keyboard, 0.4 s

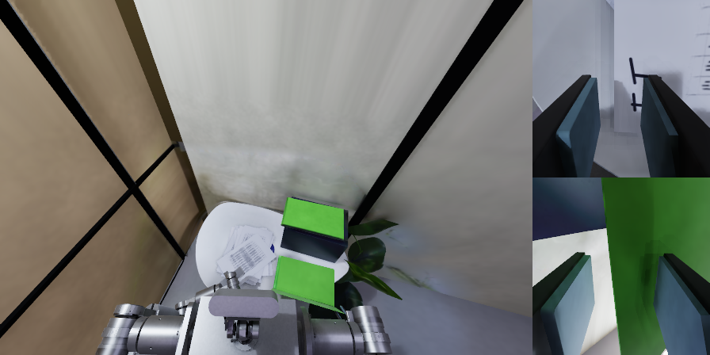R 417 1227 191, -53 -19 82, -84 18 -51, 31. L -172 1288 341, -12 98 16, 78 0 63, 21. Camera 1362, 2 74 67, 100 -3 0

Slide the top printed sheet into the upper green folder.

R> s1 L> d9 f7 s11
